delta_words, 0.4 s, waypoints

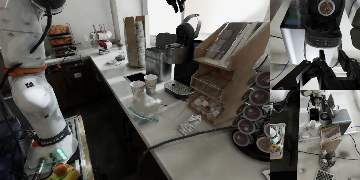R 229 -10 795, 40 89 23, -51 1 86, 32. Camera 464, -4 49 87, 100 9 0

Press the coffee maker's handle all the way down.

R right 109 up 27 away 57 tipaway 9 cw 1 tipright 14 close 32
